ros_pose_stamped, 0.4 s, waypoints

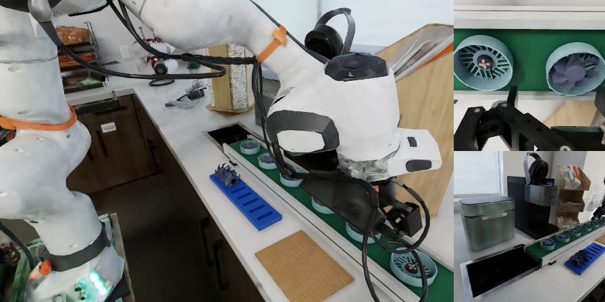R 519 -364 88, 36 -4 -93, 8 100 -1, 80. Camera 95 -566 488, 41 77 -48, 85 -52 -10
pose: {position: {x: 0.5191, y: -0.3643, z: 0.0879}, orientation: {x: 0.039, y: 0.982, z: -0.012, w: 0.184}}
gripper: {position: 0.0802}

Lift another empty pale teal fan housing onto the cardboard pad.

pose: {position: {x: 0.5032, y: -0.4483, z: 0.0821}, orientation: {x: 0.030, y: 0.982, z: -0.016, w: 0.185}}
gripper: {position: 0.0796}
